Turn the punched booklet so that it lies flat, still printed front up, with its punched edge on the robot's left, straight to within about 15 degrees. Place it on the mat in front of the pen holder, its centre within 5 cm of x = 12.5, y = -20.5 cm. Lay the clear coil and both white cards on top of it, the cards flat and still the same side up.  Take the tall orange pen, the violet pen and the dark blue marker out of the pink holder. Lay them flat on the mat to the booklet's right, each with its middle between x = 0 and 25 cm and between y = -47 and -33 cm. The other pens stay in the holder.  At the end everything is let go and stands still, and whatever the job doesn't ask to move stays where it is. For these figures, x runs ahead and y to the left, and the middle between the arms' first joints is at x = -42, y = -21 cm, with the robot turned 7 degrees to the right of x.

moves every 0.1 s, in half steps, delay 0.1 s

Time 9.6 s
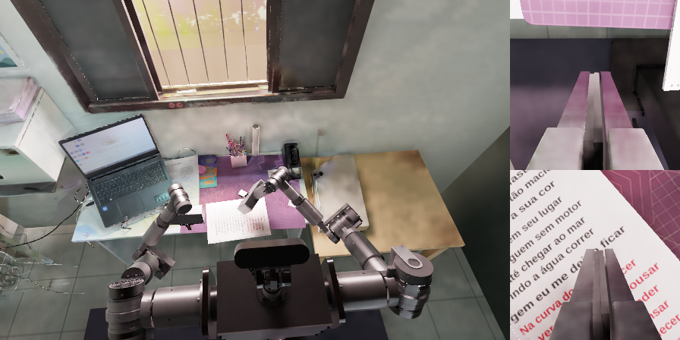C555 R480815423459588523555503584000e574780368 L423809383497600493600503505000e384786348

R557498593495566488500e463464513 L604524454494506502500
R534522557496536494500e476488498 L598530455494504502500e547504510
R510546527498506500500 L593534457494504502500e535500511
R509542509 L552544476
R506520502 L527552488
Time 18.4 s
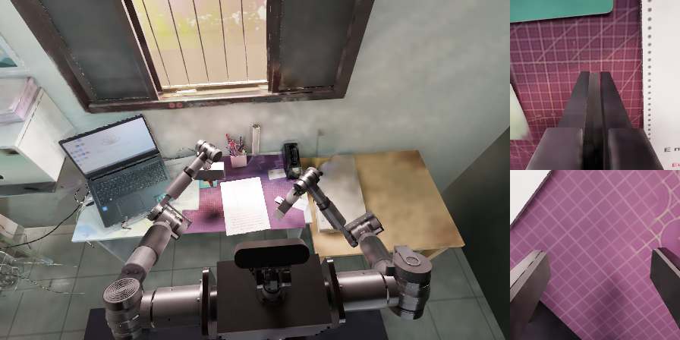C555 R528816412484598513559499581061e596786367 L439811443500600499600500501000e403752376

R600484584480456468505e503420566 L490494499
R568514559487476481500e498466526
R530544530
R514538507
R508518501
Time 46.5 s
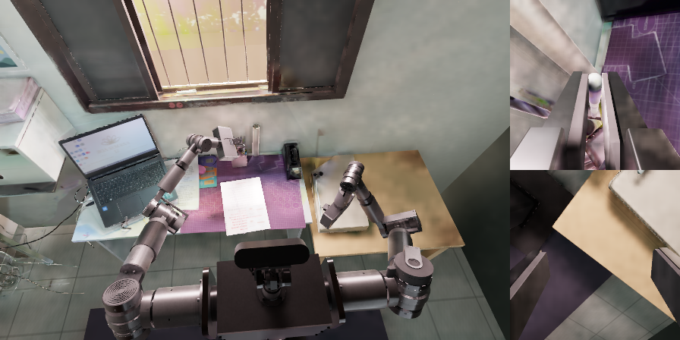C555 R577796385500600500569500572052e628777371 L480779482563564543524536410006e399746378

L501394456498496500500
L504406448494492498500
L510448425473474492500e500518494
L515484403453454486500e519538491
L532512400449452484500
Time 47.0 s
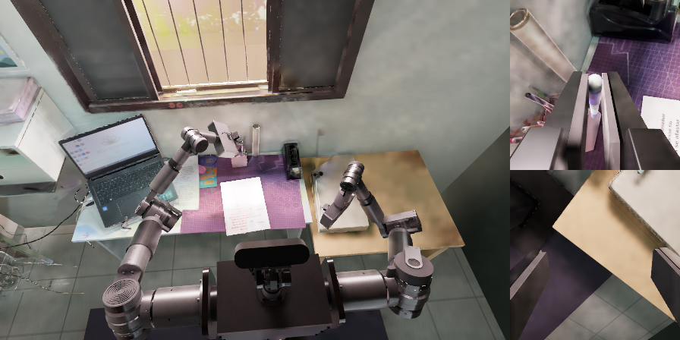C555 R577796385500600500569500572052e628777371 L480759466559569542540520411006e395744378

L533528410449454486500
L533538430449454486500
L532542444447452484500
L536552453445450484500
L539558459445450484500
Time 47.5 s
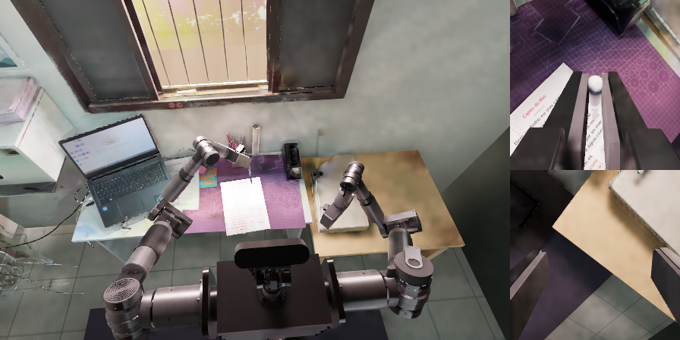C555 R577796385500600500569500572052e628777371 L487768447551580530577472442006e404753376

L541562459445450484500
L541562459445450484500
L539564457443450484500e521522490
L539562457445450484500e509522489
L531564462445448486500
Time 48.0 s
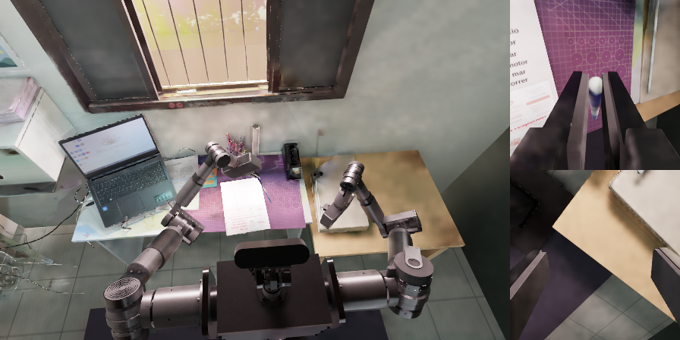C555 R577796385500600500569500572052e628777371 L497783436554583512583445507005e415760372

L535566461445450486500
L537564457443450484500e510538477
L539562457443450484500e498542474
L529566462445450486500
L533566460445448484500
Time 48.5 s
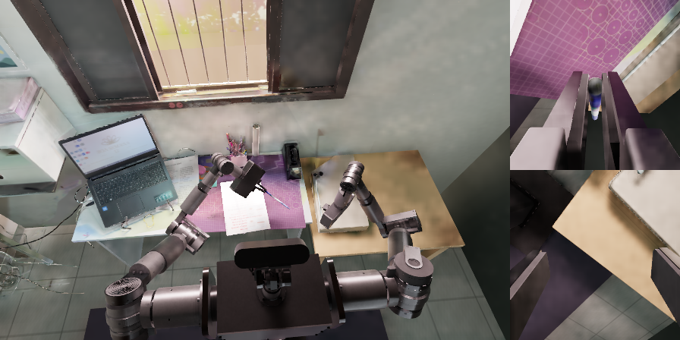C555 R577796385500600500569500572052e628777371 L506799426563578497556457571005e418769366

L531566464451456486500
L526566468459466487500e484540471
L515566481479482492500e467524485
L492576493496496502500
L494546498
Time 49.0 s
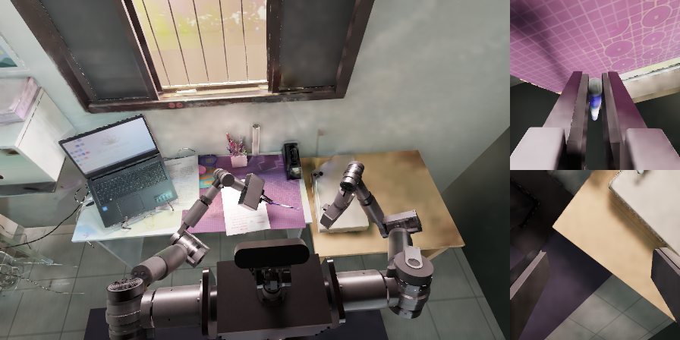C555 R577796385500600500569500572052e628777371 L513815419572569493527481594005e418780358

L498522496
L500508498e481494509
Le481492511
L494502504
hold
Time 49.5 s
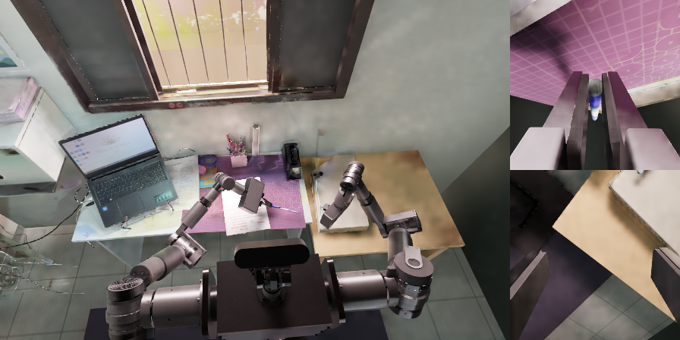C555 R577796385500600500569500572052e628777371 L513820419572569493527481594005e415781358

hold
hold
L500520500500500500507
L500538500
L500530498
L500516498e483494509
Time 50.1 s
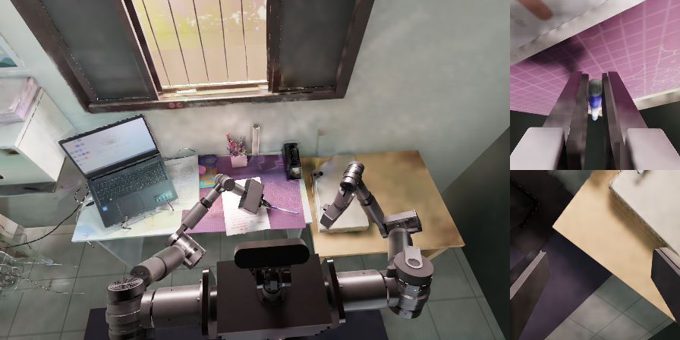C555 R577796385500600500569500572052e628777371 L512824419572569493527481594006e415781358

L500506500500500500514e481492511
L494504500500500502508
hold
hold
hold
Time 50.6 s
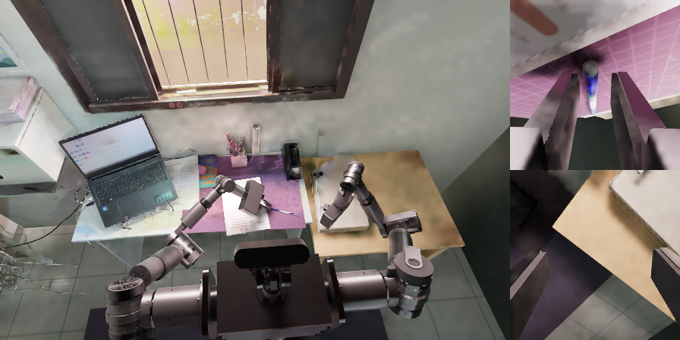C555 R577796385500600500569500572052e628777371 L513826419572569493527481594014e413780359

hold
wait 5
L496474502504502502500
L492446501506502504500
L477428516515504509540
L464426527521508514540
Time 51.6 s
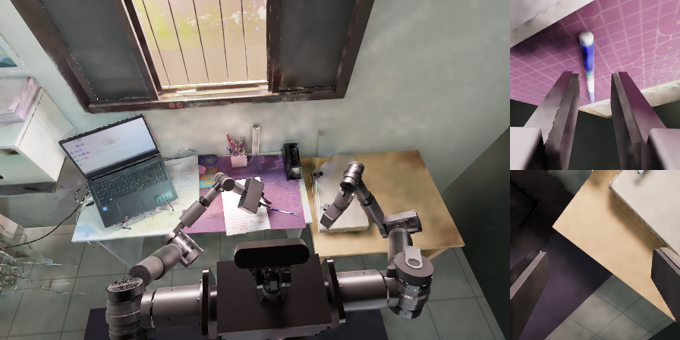C555 R577796385500600500569500572052e628777371 L511818419570571495529479594024e411778361

L442432554536512523522e457440545
L422438578550516532500e450432546
L407442587553516538500
L411440588553516536500
L411440588553518536500
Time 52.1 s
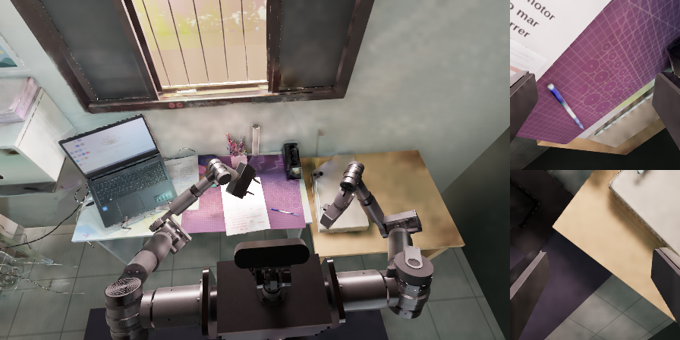C555 R577796385500600500569500572052e628777371 L493803436550585518548456576054e401765370

L409440587553518536500e469474510
L407440585553516536500e472490500
L414444582552516534500
L413446584551516536500
L410446581551516536500e461508487
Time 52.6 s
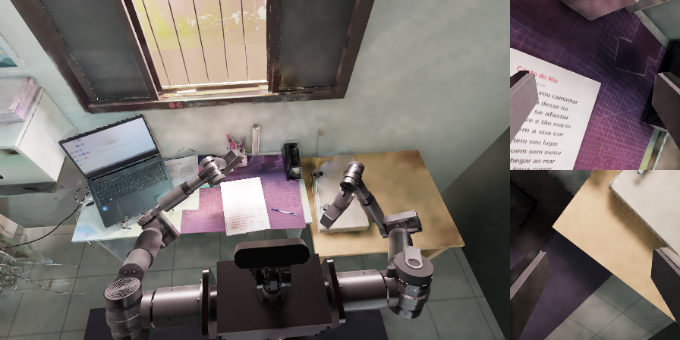C555 R577796385500600500569500572052e628777371 L470787459528579554575447539054e392758372

L426464577542512529500e481526483
L451490567531508520500
L478516556515506511500
L497536546e532520496
L504524528e540524495
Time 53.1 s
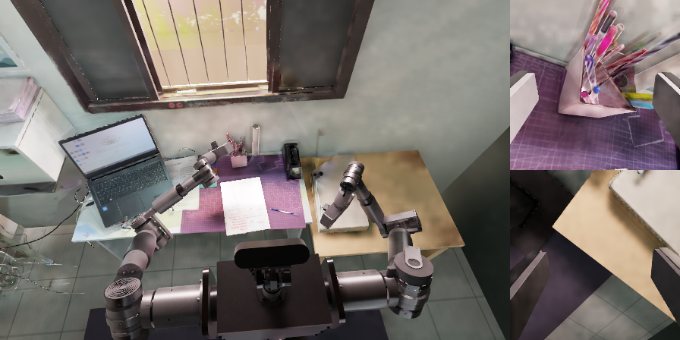C555 R577796385500600500569500572052e628777371 L456782478519565574588455517054e386760370

L509514509
L506506502
hold
hold
hold
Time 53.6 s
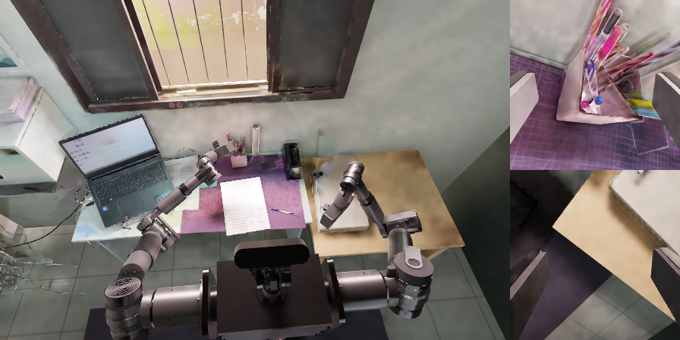C555 R577796385500600500569500572052e628777371 L457785481519565574588455517054e391763369

hold
L505516510498494494469
L508536521497488488469
L512540525497492492487
L512536527498496496500
L508524521
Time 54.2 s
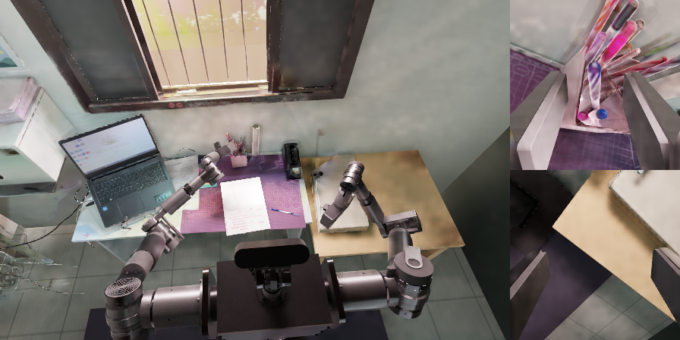C555 R577796385500600500569500572052e628777371 L459792485519565574584451522025e395765369

L505514512
L503508508
L502504506e512504499
L502502504500500500475
L502502500500500498475
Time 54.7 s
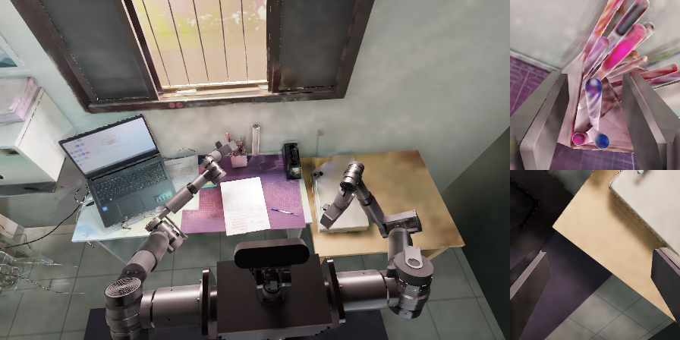C555 R577796385500600500569500572052e628777371 L459794488519565574584450523015e399765369

L500500500500500500494
hold
hold
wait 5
L492478501500500500505
L486458501
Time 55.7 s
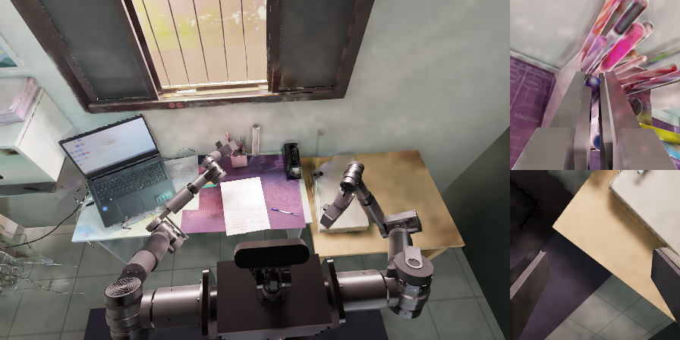C555 R577796385500600500569500572052e628777371 L460794488519565574583450523003e399765370

L478436502
L472424504
L465408505
L461392507
L462386505
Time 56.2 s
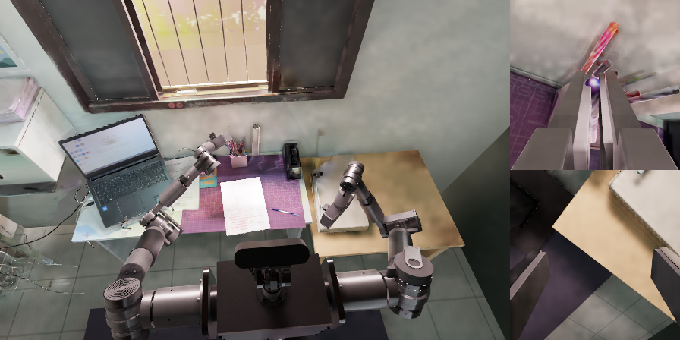C555 R577796385500600500569500572052e628777371 L453776488519565573584450523003e394757373

L460384501
L481422452489494491500
L503458406475488482500e508502501
L532498394470488478500e530526496
L556524394468488476500
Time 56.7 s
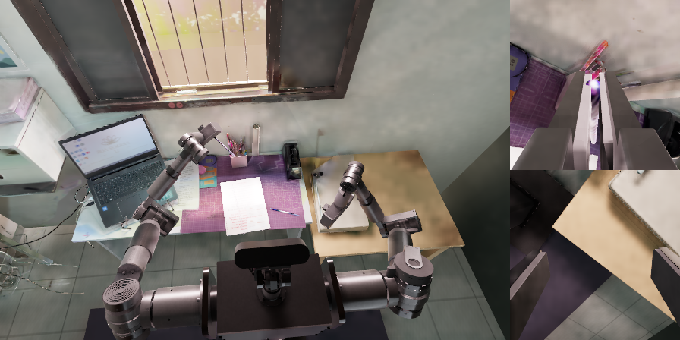C555 R577796385500600500569500572052e628777371 L447758476520573566578448534003e392749376

L577552413466486475500
L593572431462486475500
L601582439462488477500
L603584444464486477500
L603584444464486475500
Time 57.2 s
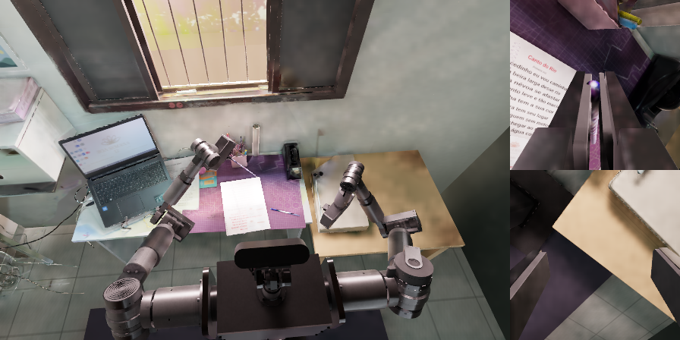C555 R577796385500600500569500572052e628777371 L468774455529586542560449561003e406757374

L603584442462486475500e545524487
L601584443462486477500e535520489
L594584447463488479500
L596582445464486477500
L599584441462486477500
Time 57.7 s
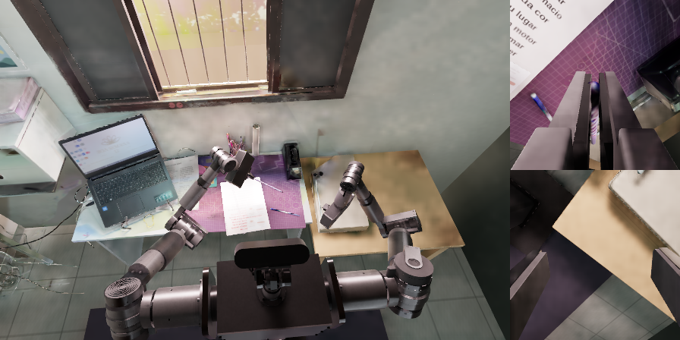C555 R577796385500600500569500572052e628777371 L494796441544588517541463584003e418763370

L588584446465488479500e517518487
L578580454469488480500e503514492
L532584476484492493500
L511582491
L502566494e486506499
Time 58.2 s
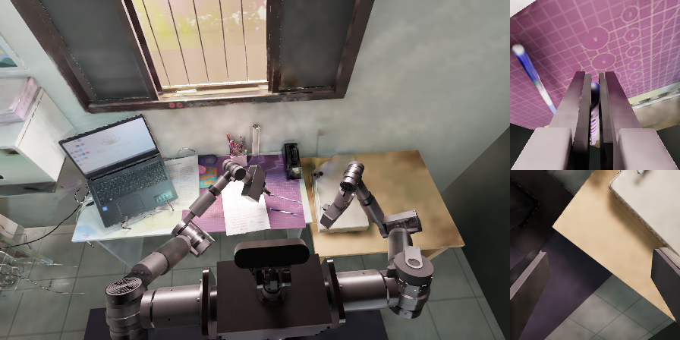C555 R577796385500600500569500572052e628777371 L511816431557582502527479594003e424769366

L500554496e480500504
L494534500
L496516500
L500504500498500500514
L500502500498500500511e491492507
